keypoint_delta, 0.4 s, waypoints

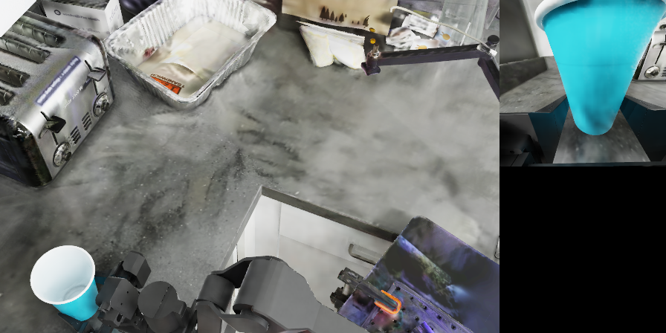R -282 947 399, -93 11 34, 34 1 94, 69. Camera 1022, 0 82 57, 100 0 0

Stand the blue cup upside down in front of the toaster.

R499461500502507505499507496
